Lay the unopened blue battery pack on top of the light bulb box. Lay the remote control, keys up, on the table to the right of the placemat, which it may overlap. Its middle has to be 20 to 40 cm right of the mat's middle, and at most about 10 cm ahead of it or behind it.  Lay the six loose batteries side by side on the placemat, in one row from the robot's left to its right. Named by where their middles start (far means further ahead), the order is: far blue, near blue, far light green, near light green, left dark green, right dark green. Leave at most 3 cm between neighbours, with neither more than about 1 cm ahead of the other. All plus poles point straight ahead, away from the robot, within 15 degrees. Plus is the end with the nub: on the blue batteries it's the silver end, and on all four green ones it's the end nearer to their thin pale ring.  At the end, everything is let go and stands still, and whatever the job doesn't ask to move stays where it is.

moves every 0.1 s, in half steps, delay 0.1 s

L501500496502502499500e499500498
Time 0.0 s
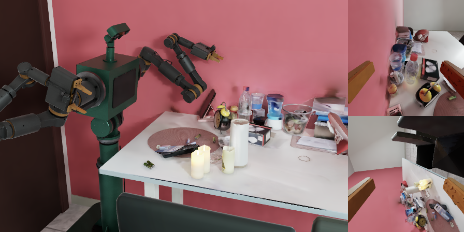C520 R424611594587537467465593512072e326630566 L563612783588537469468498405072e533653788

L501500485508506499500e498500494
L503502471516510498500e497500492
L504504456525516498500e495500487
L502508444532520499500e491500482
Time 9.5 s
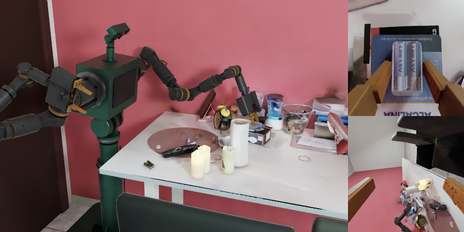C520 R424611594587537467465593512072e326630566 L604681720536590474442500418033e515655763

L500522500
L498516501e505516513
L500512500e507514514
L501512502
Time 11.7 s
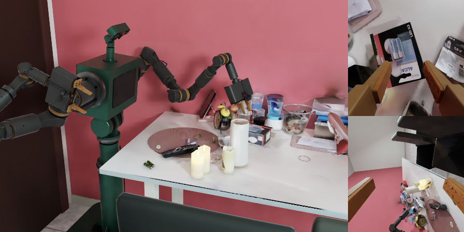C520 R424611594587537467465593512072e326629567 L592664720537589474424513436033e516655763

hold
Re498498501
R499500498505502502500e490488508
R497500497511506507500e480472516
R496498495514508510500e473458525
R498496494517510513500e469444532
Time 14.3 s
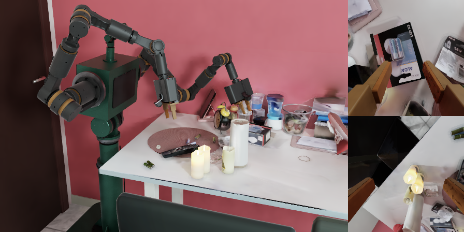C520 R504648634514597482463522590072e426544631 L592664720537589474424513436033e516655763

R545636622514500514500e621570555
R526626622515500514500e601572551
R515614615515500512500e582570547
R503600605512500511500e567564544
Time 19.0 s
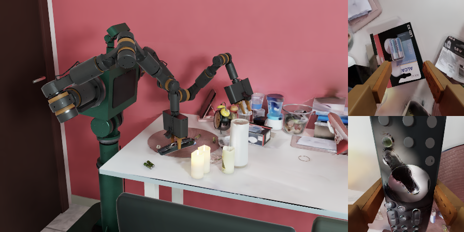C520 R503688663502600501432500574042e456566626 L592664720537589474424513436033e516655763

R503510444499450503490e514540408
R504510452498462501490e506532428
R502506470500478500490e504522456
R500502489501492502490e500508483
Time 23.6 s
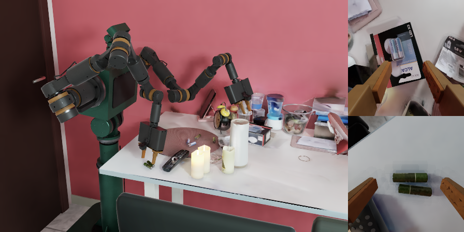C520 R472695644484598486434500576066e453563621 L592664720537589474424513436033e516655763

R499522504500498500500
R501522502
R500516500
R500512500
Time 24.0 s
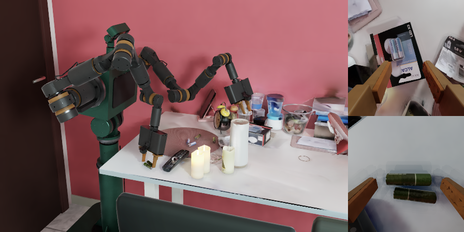C520 R472699645484598486434500575066e455565623 L592664720537589474424513436033e516655763

R500510500
R499508498
R498504501500500500476
R498500501500500500476
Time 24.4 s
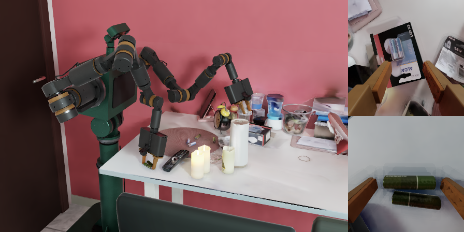C520 R473701645484598486434500575057e456566623 L592664720537589474424513436033e516655763

R500500500500500500485
R500500500500500500493
R500500500500500500493
R500500500500500500494
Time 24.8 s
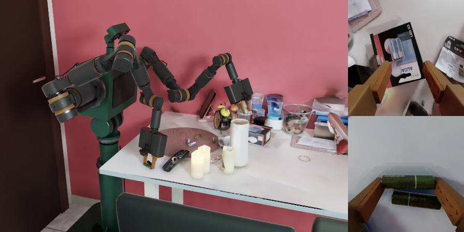C520 R473701645484598486434500575049e456565623 L592664720537589474424513436033e516655763

R500482500500500500504
R500464500
R512452517500512487500
R521446531498524477500
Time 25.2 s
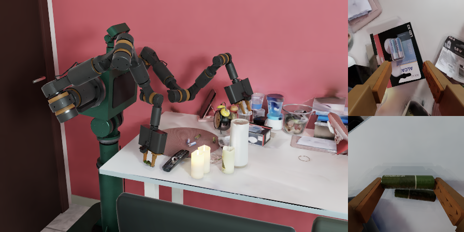C520 R473695646487598487437502578049e453562625 L592664720537589474424513436033e516655763

R513468519493560481500
R503492503492594484500
R503500497491600486500
R501500497491600486500
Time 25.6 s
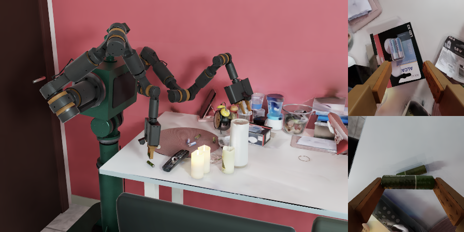C520 R474691649491599487496513599049e446555636 L592664720537589474424513436033e516655763

R502500499491600486500
R502498499491600486500
R502498499491600486500
R501500497491600486500e491500529
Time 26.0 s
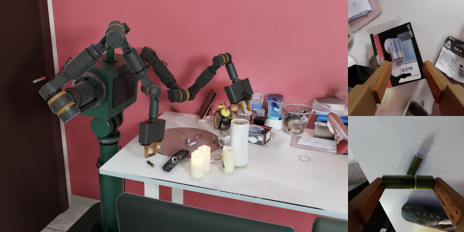C520 R475691649492599487577515562049e443554648 L592664720537589474424513436033e516655763

R503500497490600484500e493500522
R500500500493600486500
R500500500495554493500
R501498497497506499500
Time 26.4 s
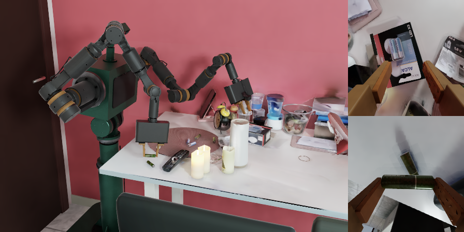C520 R475691649492599487599509512049e441554653 L592664720537589474424513436033e516655763

hold
hold
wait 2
R504502505502502499500e502502495
R513504519503508497500e508504493
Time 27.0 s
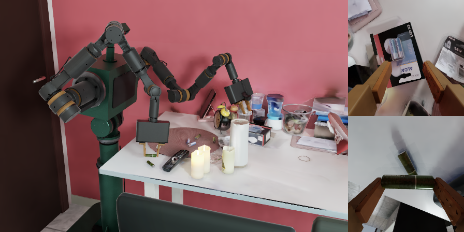C520 R475691649493599486599509512049e442555654 L592664720537589474424513436033e516655763

R521508535505514496500e513508489
R528510549509518495500e520510484
R537510561512524492500e523512481
R539508569514528491500e524514479
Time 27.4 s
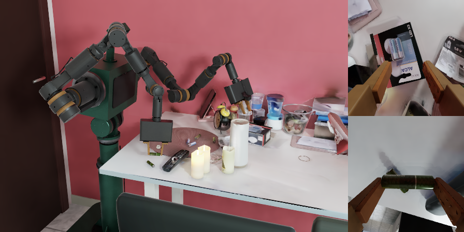C520 R482692659496600493600504497049e445557651 L592664720537589474424513436033e516655763

R540506571514528493500e526516478
R540502571515528495500e526518478
R536500566515528495500e522518479
R531498557513524495500e519514483
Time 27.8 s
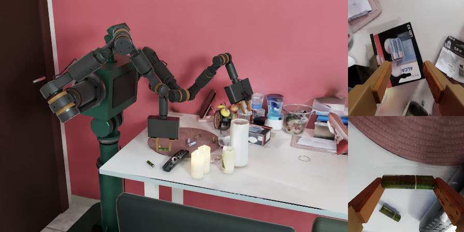C520 R491693674501600504597500475049e450560647 L592664720537589474424513436033e516655763

R522498543510518499500e515512488
R513498525506510500500e508508493
R505500509e503502497
hold
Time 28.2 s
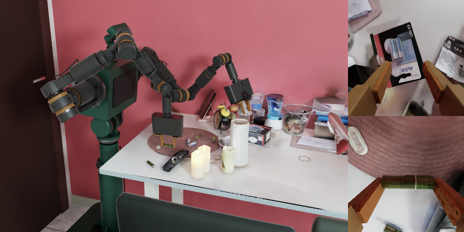C520 R494693680503600509594500467049e453562645 L592664720537589474424513436033e516655763

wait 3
R498510501
R498522501
R498526501
R500526500500502500500
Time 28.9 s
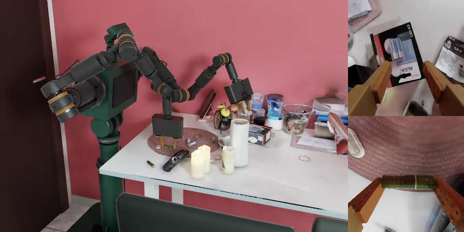C520 R494696680503600509594500467049e454564646 L592664720537589474424513436033e516655763

R500520500
R497514499
R498510501
R500506500
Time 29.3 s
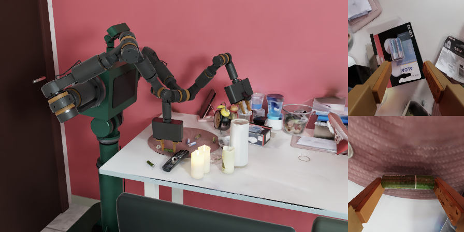C520 R494700680503600509594500466049e456566647 L592664720537589474424513436033e516655763

R500504500500500500514
R500502500500500500509
hold
hold
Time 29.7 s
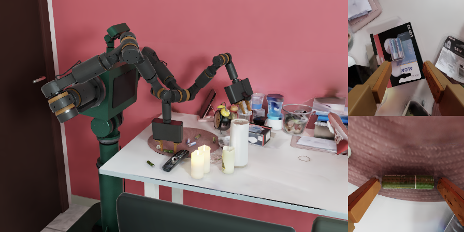C520 R494700681503600509594500466058e456566647 L592664720537589474424513436033e516655763

hold
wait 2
R500482500
R500464500
R492452484501484497474
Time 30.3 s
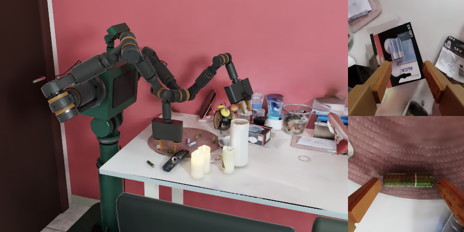C520 R494697680503600509594500466058e454564645 L592664720537589474424513436033e516655763

R483446470501468496474
R489468481497434492483
R499492496497404491494
R498500501499446496500
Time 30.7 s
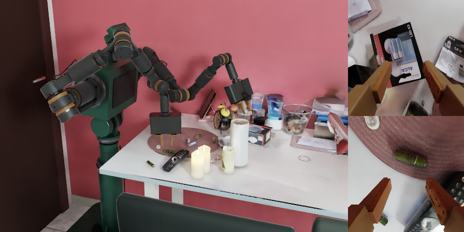C520 R493690676504599509598494518034e452560637 L592664720537589474424513436033e516655763

R499500503502492499500
hold
hold
hold
